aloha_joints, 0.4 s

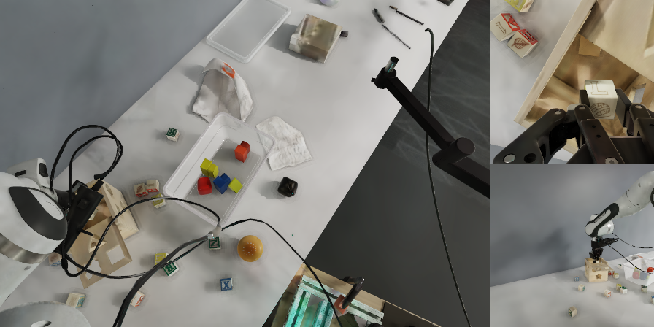R joints 20 28 -35 -99 10 127 -14, 665 -141 136, 5 -12 -99, 4 99 -12, 31. Camera 228 -170 845, 16 -34 -93, -91 -42 0
[0.354, 0.490, -0.609, -1.721, 0.180, 2.213, -0.245, 0.35]

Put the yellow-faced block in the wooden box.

[0.287, 0.601, -0.561, -1.645, 0.212, 2.196, -0.344, 0.00]
